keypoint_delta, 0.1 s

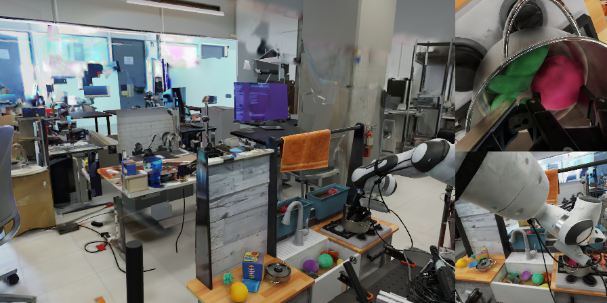R 599 696 1427, -29 95 12, -95 -28 -10, 45. Camera 860, 0 23 97, 100 0 0

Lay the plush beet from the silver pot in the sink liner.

R495496498515502489506501522
